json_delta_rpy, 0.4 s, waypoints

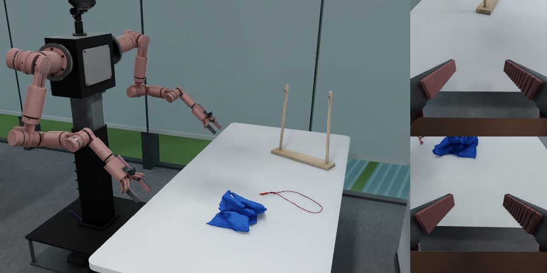R 572 -448 83, 72 1 -69, 1 -100 -1, 81. L 577 421 71, 75 0 -66, -1 -100 -1, 81. Base. Camera 1291 -1673 843, -33 88 -34, 93 35 0

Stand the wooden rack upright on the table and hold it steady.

{"right": {"position": {"x": -59.6, "y": -22.0, "z": 84.0}, "rotation": {"roll": 0.5, "pitch": 11.5, "yaw": -7.8}}, "left": {"position": {"x": -6.8, "y": -126.5, "z": 59.0}, "rotation": {"roll": 0.0, "pitch": -4.9, "yaw": -2.8}}}
